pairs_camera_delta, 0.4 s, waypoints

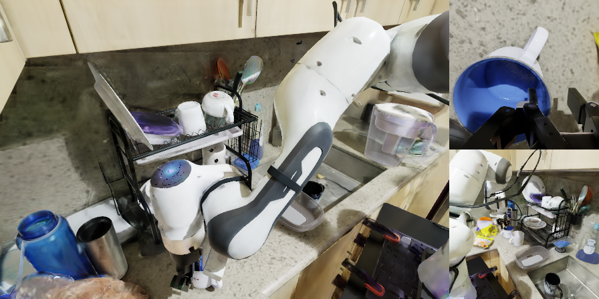R -80 319 572, 3 82 57, -28 55 -79, 39. Camera 791, -1 -86 -52

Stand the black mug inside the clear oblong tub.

position x=+9 y=-48 z=-23 rotation rx=+0.1 ry=+0.5 rz=-0.3 grip=+1
